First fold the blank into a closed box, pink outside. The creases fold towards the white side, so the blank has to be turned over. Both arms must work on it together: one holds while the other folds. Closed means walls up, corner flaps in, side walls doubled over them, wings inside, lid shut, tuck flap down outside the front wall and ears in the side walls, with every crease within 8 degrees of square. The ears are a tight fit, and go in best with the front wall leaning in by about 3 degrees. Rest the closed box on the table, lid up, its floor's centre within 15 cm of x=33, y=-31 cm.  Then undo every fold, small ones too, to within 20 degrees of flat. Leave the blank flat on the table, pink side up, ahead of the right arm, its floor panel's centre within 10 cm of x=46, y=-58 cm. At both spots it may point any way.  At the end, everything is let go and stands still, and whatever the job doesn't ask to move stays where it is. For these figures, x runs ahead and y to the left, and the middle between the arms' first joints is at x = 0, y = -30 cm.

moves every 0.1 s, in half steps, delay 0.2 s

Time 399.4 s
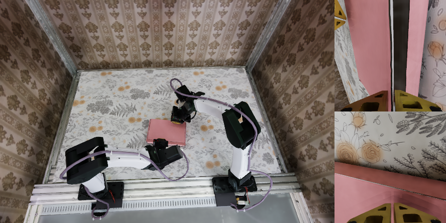C560 R509725362458591503590542491000 L493722335505567574491574434001

L502512491510500497500
L502514494512500497500
L502514494514500498500
L502512494512500497500
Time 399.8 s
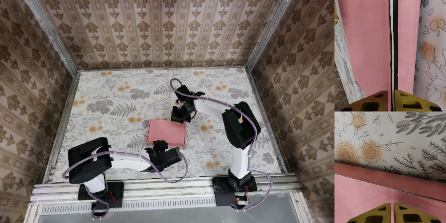C560 R509725362458591503590542491000 L493725334505564576491577436001

L504508495512500497500
L501506496508500499500
L501504496
L499502494
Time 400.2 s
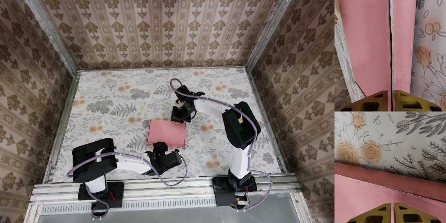C560 R509725362458591503590542491000 L493727334506560580492580440001

L498502493
L498502493
L498502493
L496502495
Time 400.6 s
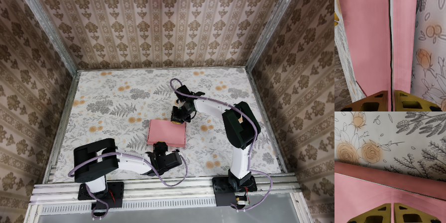C560 R509725362458591503590542491000 L494727334506559580493581441001

L498502496
L497502498
L497502498
hold
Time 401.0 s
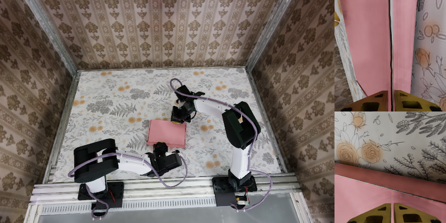C560 R509725362458591503590542491000 L494727334506559581493581442001

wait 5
R500508500
R500516500
R501520498
R502522497
R505522496
R508526493
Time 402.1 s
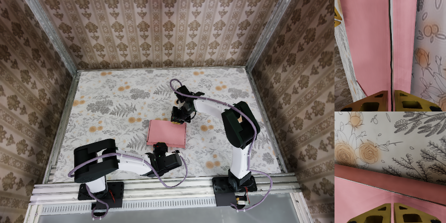C560 R509726362458591502590542491000 L493727334506559581493581442001

R509526492
R509526494
R510528493
R512530491
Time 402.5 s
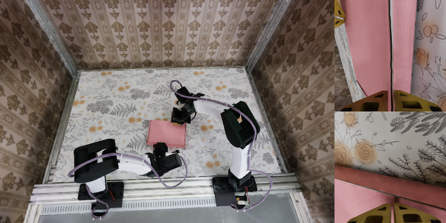C560 R509727361458591502590542491000 L494727334506559581494581442001

R516534489
R517538488
R517538488
R517538488
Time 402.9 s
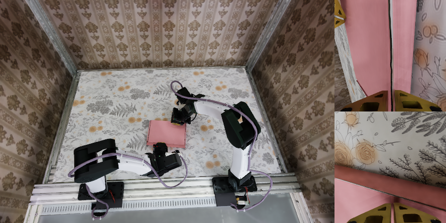C560 R509728361457590504590544492000 L493727334506559581494581441001

R517538488
R517538488496500495500
R517538488496500495500
R517538488496500495500
R517538488496500495500
R517538488496500495500
R517538488496500495500
R517538488496500495500
R517538488496500495500 L502498501502502501516
R517538488496500495500 L502500501502502501516
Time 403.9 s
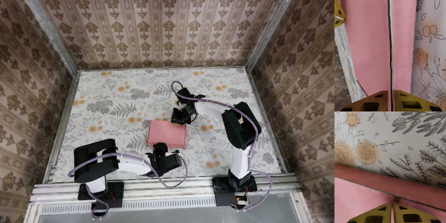C560 R509728361456590504589544492000 L493727334506559581494581441001

R517538488496500495500 L502498501501500498512
R517538488496500495500 L506496502501496488500
R517538488496500495500 L506496502500494487500
R517538488496500495500 L506496502500494487500
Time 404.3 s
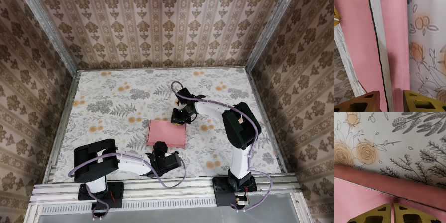C560 R509728361456590504589544492000 L492728333505559580486580442016

R517538488496500495500 L508496503500494487500
R517538488496500495500 L508496503501496488500
R517538488496500495500 L508496503502496491500
R517538488496500495500 L506496502500498493500
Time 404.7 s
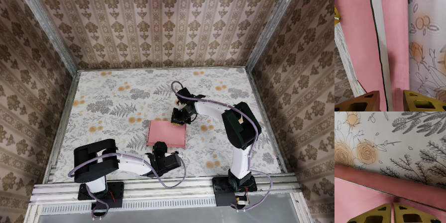C560 R509728361456590504589544492000 L492728333505559580488580442016

R517538488496500495500 L502486487
R517538488496500495500 L501478473
R517538488496500495500 L499468459
R517538488496500495500 L494460455
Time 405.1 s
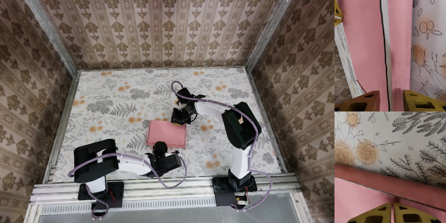C560 R509728361456590504589544492000 L493727332506559581492581442016

R517538488496500495500 L482464471493498490500
R517538488496500495500 L472470487484496478500
R517538488496500495500 L464480495475496466500
R517538488496500495500 L459498494469498464500
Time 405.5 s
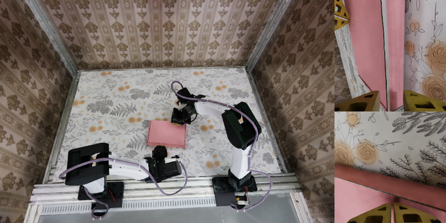C560 R509728361456590504589544492000 L493721327511559580498581441016

R517538488496500495500 L466506495466500462500
R517538488496500495500 L479504492464504458500
R517538488496500495500 L486498489465506453506
R517538488496500495500 L490496487466508452506
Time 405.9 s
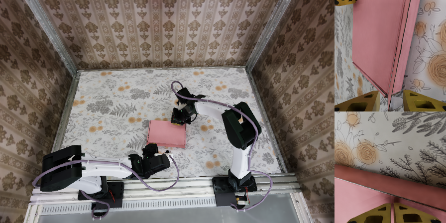C560 R509728361456590504589544492000 L484720327519566573514571431016

R517538488496500495500 L494496485466508452506
R517538488496500495500 L495496484465510451500
R517538488496500495500 L496494485465512451500
R517538488496500495500 L496492482466512449500
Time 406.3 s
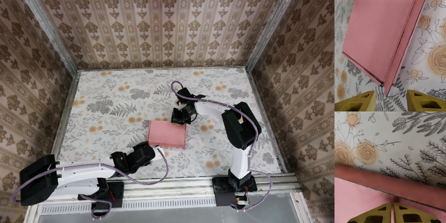C560 R509728361456590504589544492000 L478719328532570564532556423024

R517538488496500495500 L500492480466514449500
R517538488496500495500 L501492476466516449500
R517538488496500495500 L499490474466518449506
R517538488496500495500 L499490472467520447506
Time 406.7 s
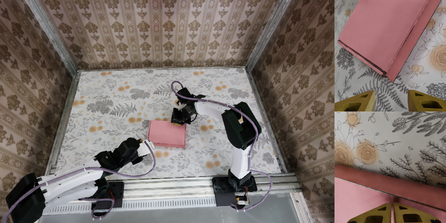C560 R509728361456590504589544492000 L472718329546568557547536419024

R517538488496500495500 L500490467467522447505
R517538488496500495500 L501490463467524447500
R517538488496500495500 L508504476476534459500
R517538488496500495500 L515514486486540472500
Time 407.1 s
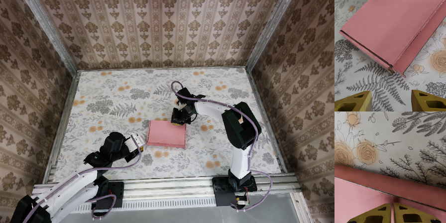C560 R509728361456590504589544492000 L467718330560563550556512418031

R517538488496500495500 L522520494496544479500
R517538488496500495500 L525506494505540484500
R517538488496500495500 L523490502515536484505
R517538488496500495500 L522482507519532484505
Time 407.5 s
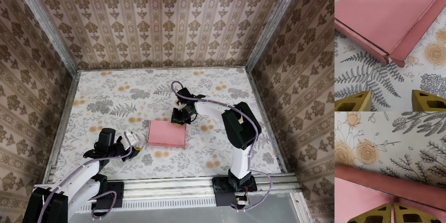C560 R509728361456590504589544492000 L465725330568564536550495414031

R517538488496500495500 L517488510516530485500
R517538488496500495500 L516488512515526486500
R517538488496500495500 L515482514515526486500
R517538488496500495500 L515476516518524486500
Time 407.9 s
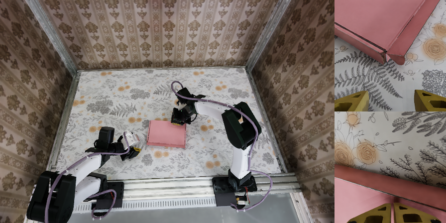C560 R509728361456590504589544492000 L465727331572562531544494410036

R517538488496500495500 L516476519518524486500
R517538488496500495500 L517476518517522488500
R517538488496500495500 L518472513515520486500
R517538488496500495500 L517470510514518488500
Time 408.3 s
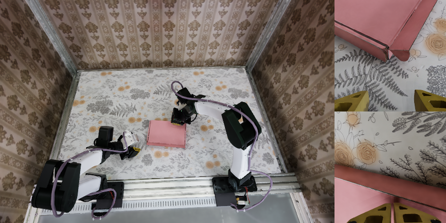C560 R509728361456590504589544492000 L465729332574561529540495408036

R517538488496500495500 L516470509512516487505
R517538488496500495500 L515472506511514488500
R517538488496500495500 L515474506510514487500
R517538488496500495500 L515476504508512489500
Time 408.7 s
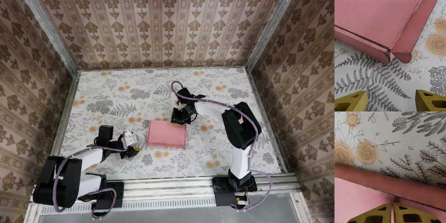C560 R509728361456590504589544492000 L465728333575559529537497407040

R517538488496500495500 L512482501506508492500
R517538488496500495500 L507490498502506494500
R517538488496500495500 L502496497
R517538488496500495500
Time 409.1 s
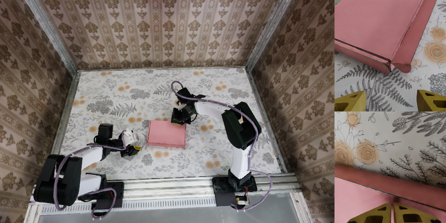C560 R509728361456590504589544492000 L467726334579555527533499406040

R517538488496500495500
R517538488496500495500 L500504497
R517538488496500495500 L498504499
R517538488496500495500 L498504499
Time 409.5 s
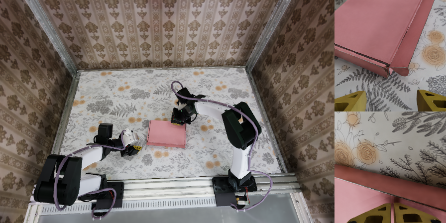C560 R509728361456590504589544492000 L467725334580554527532500405040

R517538488496500495500
R517538488496500495500
R517538488496500495500
R517538488496500495500
R517538488496500495500
R517538488496500495500
R517538488496500495500
R517538488496500495500
R517538488496500495500
R517538488496500495500
R517538488496500495500
R518538489496500495500
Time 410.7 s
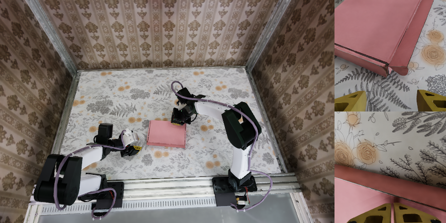C560 R509728361456590504589544492000 L467725333580554526532499405040

R519538492496500495500
R520538493496500495500
R520538493496500495500
R519538492496500495500
R517538490496500495500
R517538490496500495500
R517538490496500495500
R517538490496500495500
R517538490496500495500
R517538490496500495500
R517538490496500495500
R517538490496500495500
R517538490496500495500
R518538493496500495500
R518538496496500495500
R518538496496500495500
R518538496496500495500
R518538496496500495500
R518538496496500495500
R518538496496500495500
R518538496496500495500
R518538496496500495500
R518538496496500495500
R518538496496500495500
R518538496496500495500
R520538497496500495500
R520538500496500495500
R522538501496500495500
R522538504498500493500
R521538506498500493500
R522538507498500493500
R522538507498498493500
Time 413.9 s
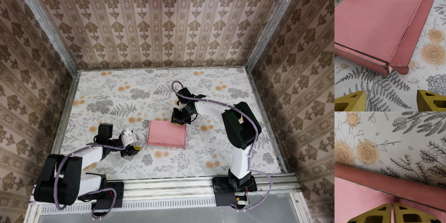C560 R509728361455589503589545491000 L467725334580554527532499405040

R521538506499498492500
R521538506499500492500
R520538503499500492500
R522538501499500492500
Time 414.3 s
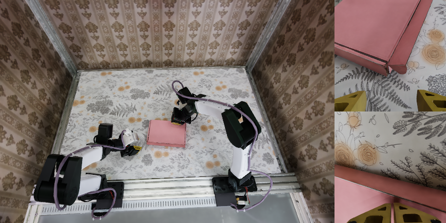C560 R509728362454589503589546492000 L467725334580554527532499405040

R522538501499500492500
R522538501499500492500
R522538501499500492500
R522538501499500492500
R522538501499500492500
R522538504499500492500
R522538507499500492500
R524538508499500492500
R524538511499500492500
R524538511499500492500
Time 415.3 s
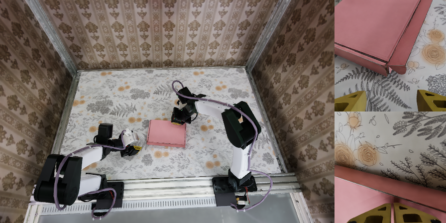C560 R509728362454589503589546492000 L467725334580554527532499405040

R526538512499500492500
R526538512499500492500
R524538511500500490500
R526538509500500490500
